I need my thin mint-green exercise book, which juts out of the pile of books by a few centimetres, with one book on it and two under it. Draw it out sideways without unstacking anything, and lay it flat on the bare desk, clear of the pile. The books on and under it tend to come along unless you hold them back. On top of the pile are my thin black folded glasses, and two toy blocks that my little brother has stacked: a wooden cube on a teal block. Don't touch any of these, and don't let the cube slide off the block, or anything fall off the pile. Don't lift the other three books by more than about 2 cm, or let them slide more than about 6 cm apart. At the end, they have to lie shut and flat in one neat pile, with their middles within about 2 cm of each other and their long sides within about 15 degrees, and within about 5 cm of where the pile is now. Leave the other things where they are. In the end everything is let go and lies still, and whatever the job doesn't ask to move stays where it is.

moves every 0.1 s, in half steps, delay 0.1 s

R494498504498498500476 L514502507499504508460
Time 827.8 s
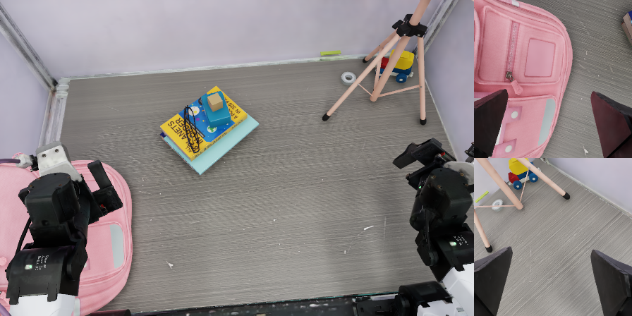C562 R599674342549522585578532447087 L420668320469557577592497539086

R488494505498494498476 L525502512501506518460
R467488516494488496482 L560510528501516544460
R448476522494480496500 L581514544501518566483
R421462536491470491500 L592516555506518583487
R407444545491464489500 L586508560514514589500
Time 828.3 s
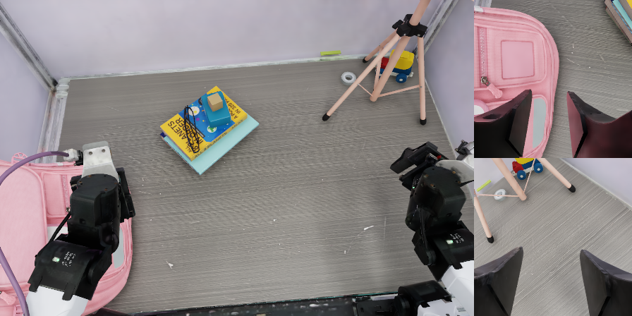C562 R593675343542526587583527452064 L438673324475553581596520517032

R386438552489456487500 L576508560518508589500
R376442553487452487500 L576502560522510588500
R368450551485450487500 L582496560526512582500
R364456548485448487500 L590502559524514580500
R360464546483448485500 L594508557523516576500
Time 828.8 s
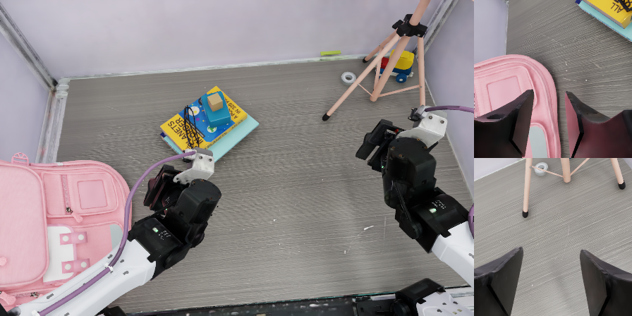C562 R570670354517535592596515476064 L459684335467535588573568501032

R359470544483446485500 L600508557523516574500
R357474542483446487500 L602510555521516568500
R355478540483446487500 L602510553519516566500
R355486536483444487500 L604508556520516560500
R351490533483444487500 L612500562520516554500
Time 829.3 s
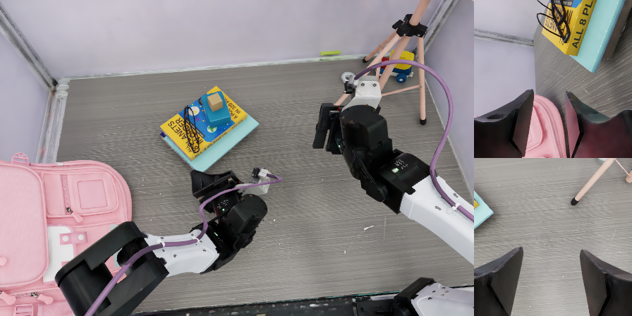C562 R543670362492548587600505507064 L479697344472517594531595492032

R352500529483444487500 L614500566521516546500
R352504526481444489500 L612506566517516541500
R352514520481442489500 L592506561516514533500
R355520516481442489500 L578508556512512527500
R359532508481442489500 L555498542511510517500
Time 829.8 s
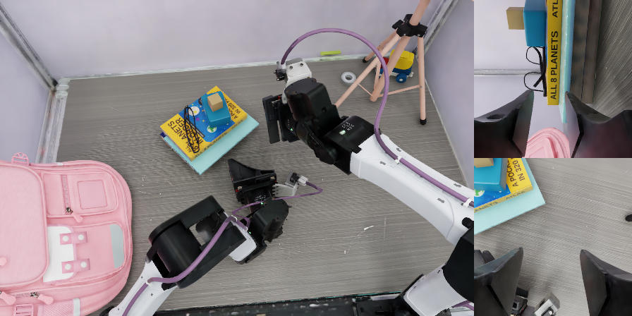C562 R517676368470562573592500538064 L497706355479505598502600495032

R360540502481440489500 L542494533507506511500
R380540495483446491500 L525486522506504504500
R400536493487452491500 L517484515506502498500
R431520489492464495500 L511488509506502496500
R449502490496474498500 L509490509504502496500
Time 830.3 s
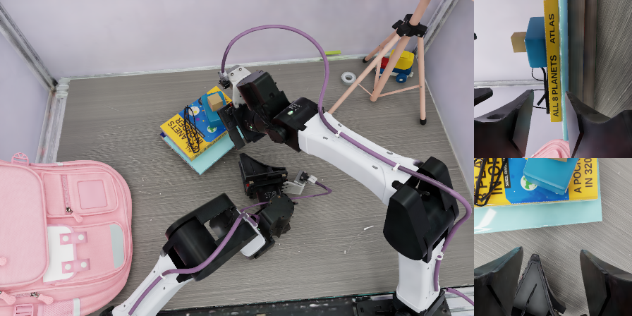C562 R497689369457574553577500563064 L501706358481502598496600497032

R466486494500484502500 L509490509504502496500
R474474500504490504500 L509492509504502496500
R480472501504492504500 L510492507
R482472503506494504500 L506496504
R482472505506496506500
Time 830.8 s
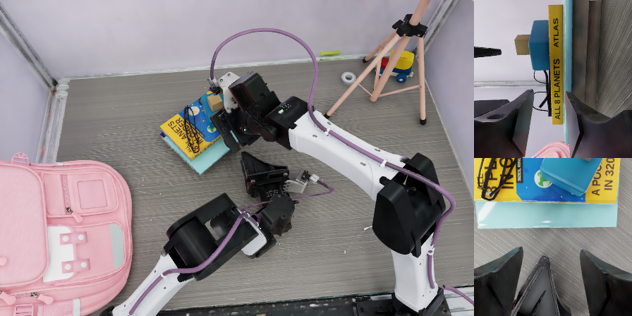C562 R495690368456575548574500567064 L503705359482501598498600498032

R482474505506496506500
R482476505506496506500
R486482503504498504500
R492490501
hold
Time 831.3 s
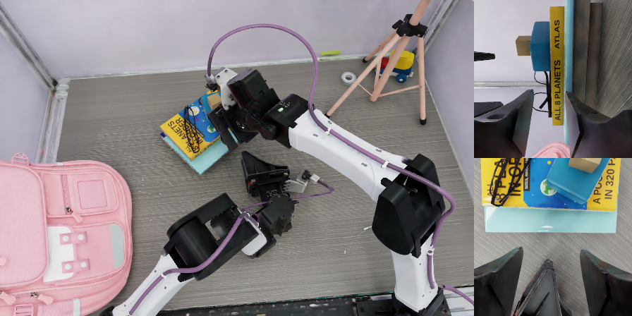C562 R492686368453573550573500569064 L503705359482501598498600499032

hold
R502504502
R502504502
R502504502
hold
hold
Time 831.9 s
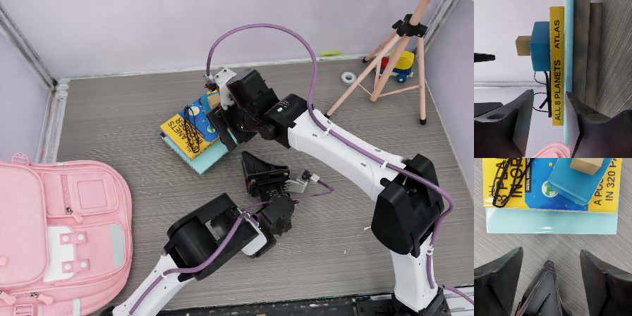C562 R492687368453573549573500569064 L503705359482501598498600499032

hold
R496512504 L493504508
R491524507 L487508517
R483548511 L476526532
R473568512500504500500 L465540548
R467580516 L458536553
R465588514500506502500 L456524553
